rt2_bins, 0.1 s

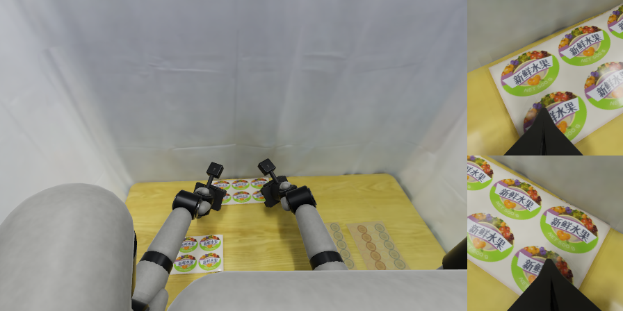R 553 -35 27, 56 41 -73, 58 -81 -1, 0. L 543 127 24, 61 -31 -73, -43 -90 2, 0. Base. Camera 63 64 704, 70 1 -71, 0 -100 -1

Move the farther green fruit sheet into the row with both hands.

0 129 128 129 128 127 128 255 131 128 131 128 126 128 255 128 128 128
